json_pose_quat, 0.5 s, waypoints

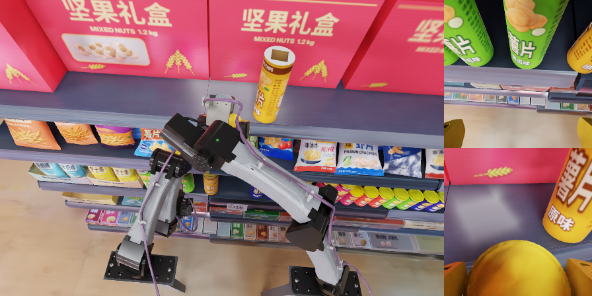R 334 47 666, 89 -28 -35, -24 -96 15, 71. L 290 240 156, 68 5 -73, 7 -100 0, 83. Camera -85 46 1173, 55 2 -84, 7 -100 2
{"right": {"position": [0.334, 0.047, 0.666], "rotation": [0.132, 0.820, -0.059, 0.554], "gripper": 0.071}, "left": {"position": [0.290, 0.240, 0.156], "rotation": [0.014, -0.930, -0.033, -0.366], "gripper": 0.083}}

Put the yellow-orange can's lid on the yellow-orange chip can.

{"right": {"position": [0.314, 0.001, 0.767], "rotation": [0.085, 0.776, -0.096, 0.617], "gripper": 0.060}}
